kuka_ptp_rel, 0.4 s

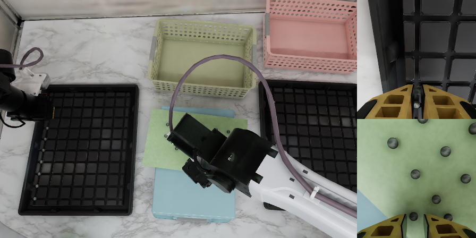R joints 53 102 80 -57 2 8, 232 -17 104, 14 12 -98, 69 -72 1, 18. L joints 16 116 84 -52 1 17, 389 409 41, 11 0 -99, -3 -100 -1, 7. Camera 145 32 694, 32 0 -95, -3 -100 -1

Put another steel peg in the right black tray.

R: PTP_REL {A1 0.08, A2 -0.01, A3 -0.62, A4 0.60, A5 0.02, A6 0.12}
R: GRIP(18.0)
L: PTP_REL {A1 0.15, A2 -0.17, A3 -0.73, A4 0.55, A5 0.01, A6 0.15}
L: GRIP(2.2)
